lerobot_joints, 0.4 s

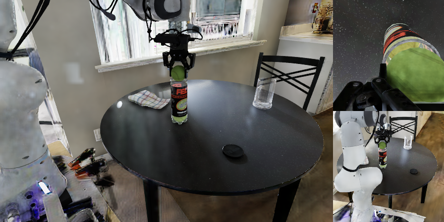R joints 28 15 -29 -109 8 121 -24, 604 14 233, -2 -1 -100, -36 93 0, 66. Camera 10 -572 490, 59 67 -46, 74 -67 -4
{"j1.pos": 28.0, "j2.pos": 14.9, "j3.pos": -28.5, "j4.pos": -109.1, "j5.pos": 7.8, "j6.pos": 120.6, "j7.pos": -24.0, "grip.pos": 75}

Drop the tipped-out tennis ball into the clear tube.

{"j1.pos": 27.8, "j2.pos": 14.8, "j3.pos": -28.2, "j4.pos": -111.1, "j5.pos": 8.7, "j6.pos": 123.8, "j7.pos": -25.5, "grip.pos": 29}
